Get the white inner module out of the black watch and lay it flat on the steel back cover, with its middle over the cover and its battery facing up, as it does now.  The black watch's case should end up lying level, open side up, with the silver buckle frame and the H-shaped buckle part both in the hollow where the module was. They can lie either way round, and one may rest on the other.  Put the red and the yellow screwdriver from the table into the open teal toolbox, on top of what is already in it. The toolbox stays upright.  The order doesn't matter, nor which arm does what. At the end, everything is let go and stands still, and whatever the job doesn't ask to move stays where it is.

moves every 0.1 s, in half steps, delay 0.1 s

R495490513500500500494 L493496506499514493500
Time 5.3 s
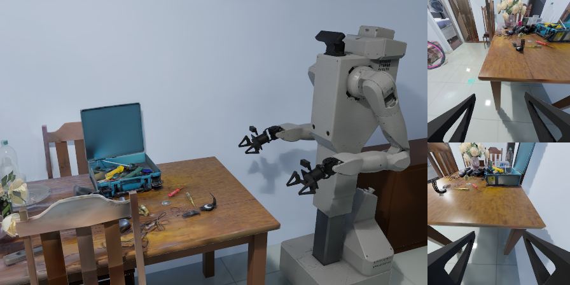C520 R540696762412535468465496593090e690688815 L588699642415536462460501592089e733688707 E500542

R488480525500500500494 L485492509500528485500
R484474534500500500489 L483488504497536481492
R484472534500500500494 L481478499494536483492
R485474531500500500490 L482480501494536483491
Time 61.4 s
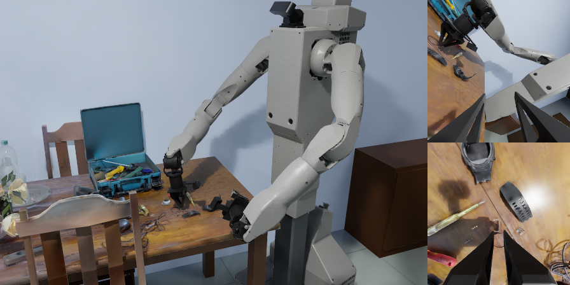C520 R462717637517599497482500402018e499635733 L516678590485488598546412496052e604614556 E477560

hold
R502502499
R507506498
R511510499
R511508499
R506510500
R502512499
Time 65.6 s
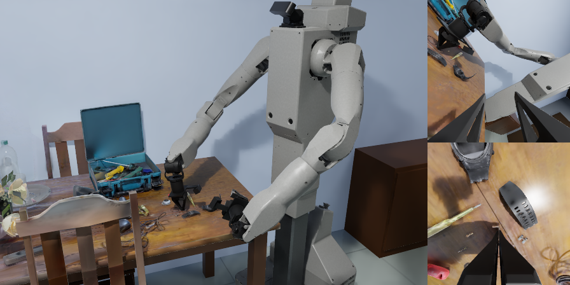C520 R463722636517599496483499401001e501637732 L515677590485488598546412496052e603614556 E477560

R503506505
R503506505
R503506505
R503506505
R503506505
R503506505
R503506505
R503506505
R503506505
R511474505
R517440506
R544430507500508498500
R551436509500520500500
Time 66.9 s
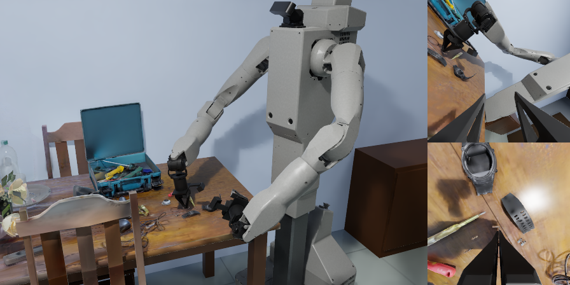C520 R469715636517598497481500402001e502637735 L515677590485488598546412496052e603614556 E477560

R565462512500526500500
R579486514500528498500
R566500514500522498500
R555498512500518498500
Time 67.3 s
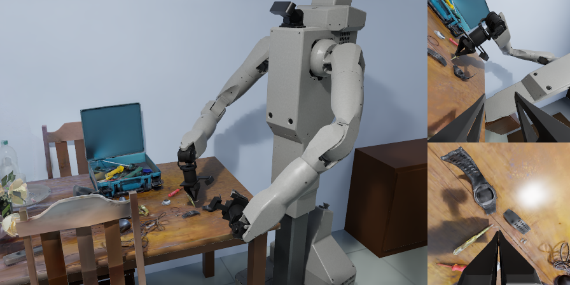C520 R482711638516598494462501407001e506639743 L515677590485488598546412496052e603614556 E477560

R544492505500518498500
R533486502498516500500
R528490503498512500500
R524492504500510500500
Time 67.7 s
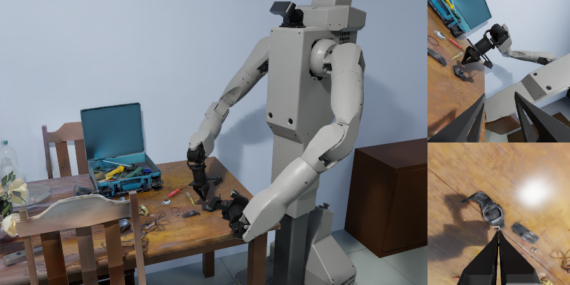C520 R489710639517598491453500412001e510641746 L515677590485488598546412496052e603614556 E477560

R515502506502506500500
R506504501
R500506498498502501500
R500508500
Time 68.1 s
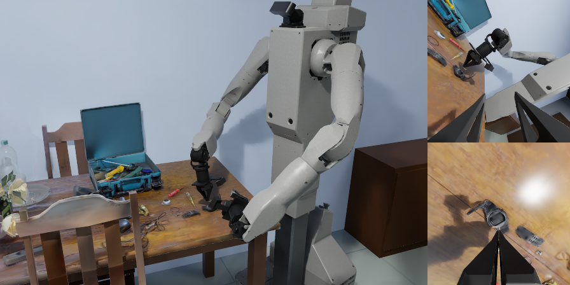C520 R491712639515598491450500413001e512642748 L515677590485488598546412496052e603614556 E477560

R503510503
R502508500e496496499
hold
R498496500
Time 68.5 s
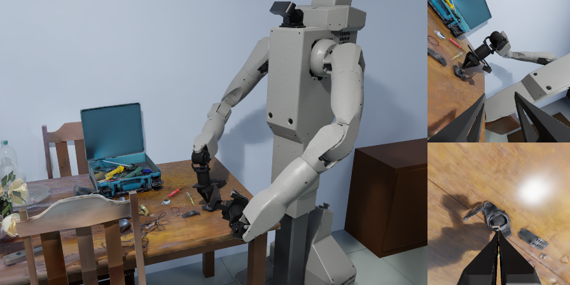C520 R493716640516598492450501413001e512642748 L515677590485488598546412496052e603614556 E477560

R492488498
R491488496
R493488496
R493490496
R495492497
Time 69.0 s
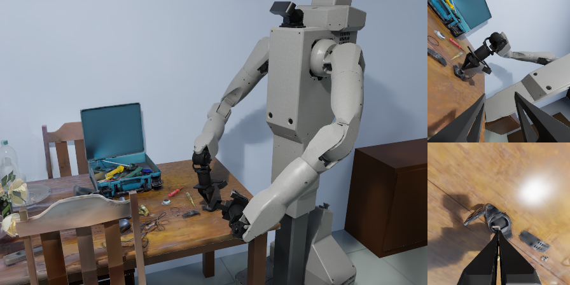C520 R493715640515598491450500414001e512642748 L515677590485488598546412496052e603614556 E477560

R496494499
R500496500
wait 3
R505500495
R509504490
R511504488
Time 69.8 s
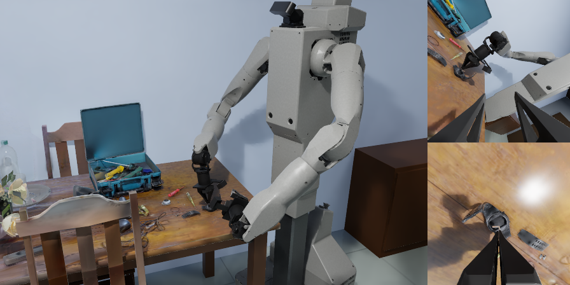C520 R492715640515598491449500414001e512642747 L515677590485488598546412496052e603614556 E477560

R514504487
R511504490
R505508495
R501512496
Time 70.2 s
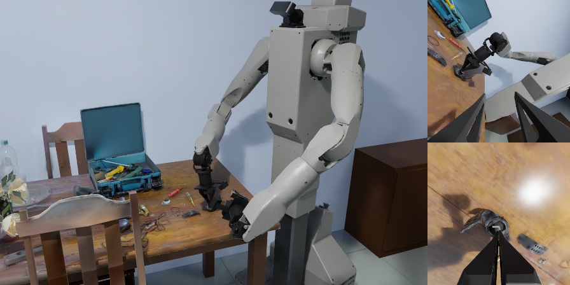C520 R494716638516598491449500414001e513643746 L515677590485488598546412496052e603614556 E477560

R500512498
R505506497
R504500499
R502500499
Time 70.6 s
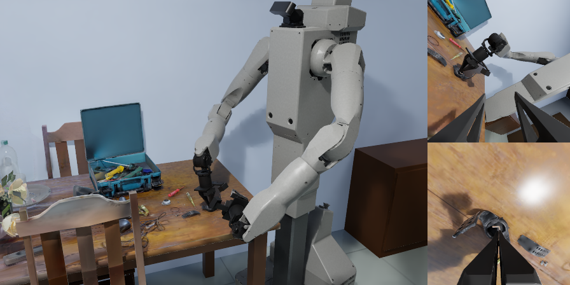C520 R494717638516598491449500414001e513643745 L515677590485488598546412496052e603614556 E477560

hold
R505502497
R510502494
R507502496
R505500497
hold
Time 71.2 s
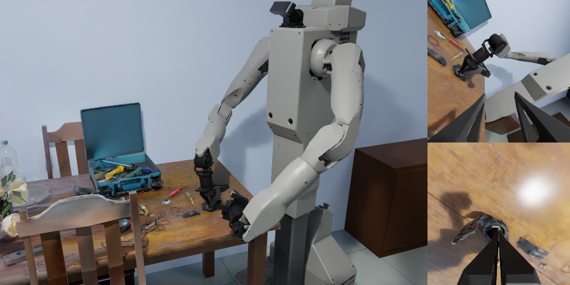C520 R495717637516598491449500414001e514644745 L515677590485488598546412496052e603614556 E477560

hold
hold
R500500500502502500514
R500500500502502500508
R502498500500500500505
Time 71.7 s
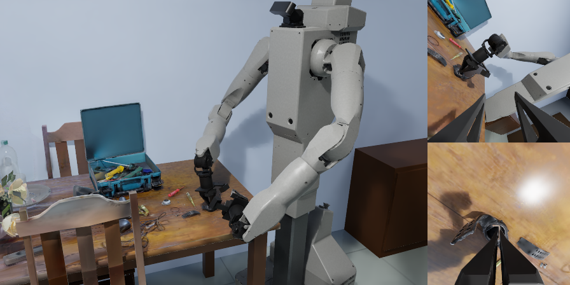C520 R495718637515598491449500414010e514644745 L515677590485488598546412496052e603614556 E477560

hold
hold
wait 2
R494470499
R490442498
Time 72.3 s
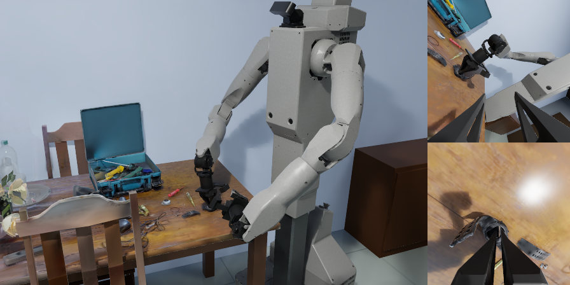C520 R496717637516598491449500414009e513643744 L515677590485488598546412496052e603614556 E477560

R461448490500506500500
R426468484500512502500
R421486485501514502500
R430492485500514500500
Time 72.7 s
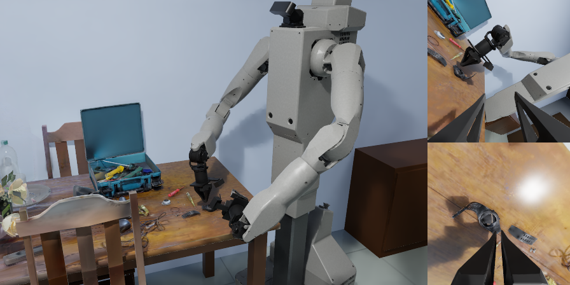C520 R485710635514599491444500417009e510642742 L515677590485488598546412496052e603614556 E477560

R433494481500514498500
R435496480500512498500
R428496482500512500510
R426494484500514500510
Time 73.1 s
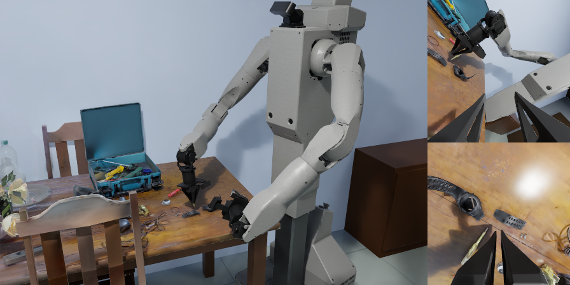C520 R472710632514599490437501422012e507640736 L515677590485488598546412496052e603614556 E477560

R429496486500514500507
R440502485500510500508
R452506484498508500507
R465508485498506500500
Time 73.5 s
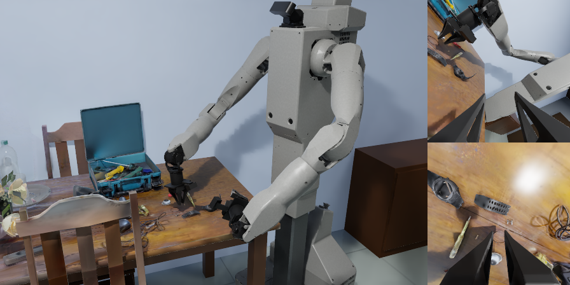C520 R460711630513599490431501428024e504639731 L515677590485488598546412496052e603614556 E477560

R474506489500504500500
R483502494
R494504492
R502510492
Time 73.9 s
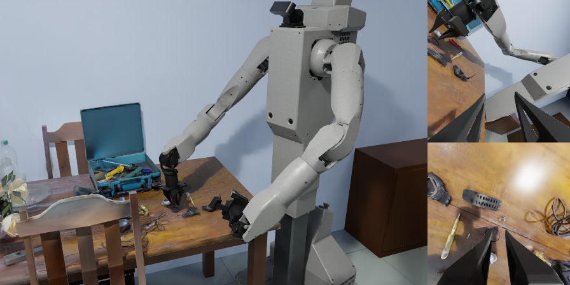C520 R456712629513599489429501429024e503639727 L515677590485488598546412496052e603614556 E477560

R506514493
R506514493
R506514493
R505514495
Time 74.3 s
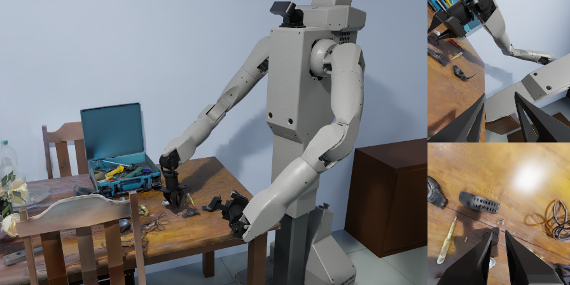C520 R457715628513599489429501429024e504639726 L515677590485488598546412496052e603614556 E477560

R505510497
R502504499
R502500499
hold
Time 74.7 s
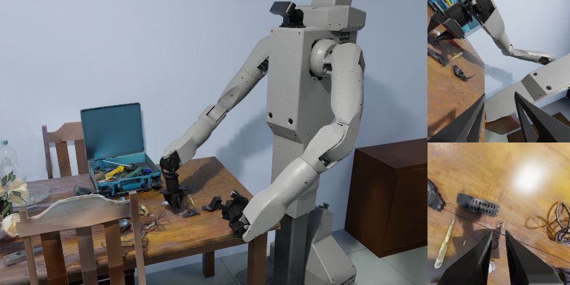C520 R457716628513599489429501429024e504640725 L515677590485488598546412496052e603614556 E477560

hold
R504504493
R507510489
R509512488
R507510487
R502502492
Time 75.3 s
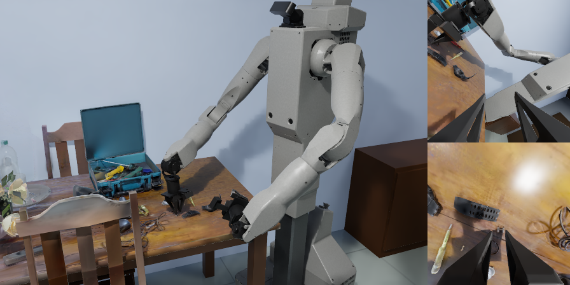C520 R459719626513598489430502429024e505640723 L515677590485488598546412496052e603614556 E477560

R501504496
R499508498
R499510498
R500506498
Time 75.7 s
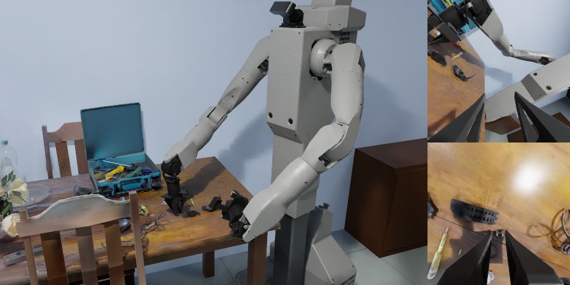C520 R459721626513599489429502429024e506641722 L515677590485488598546412496052e603614556 E477560

hold
R499496498
R498496500
R498496500
R498496500
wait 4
R500504502
R498510501
R498512501
